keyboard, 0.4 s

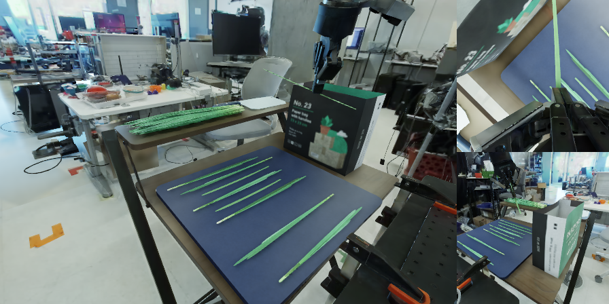R 211 100 531, 7 97 25, -9 25 -96, 5. Camera 361, 2 46 89, 100 -4 0

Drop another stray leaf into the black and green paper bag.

> d34 r38 w46 i2 e13 j8 x5
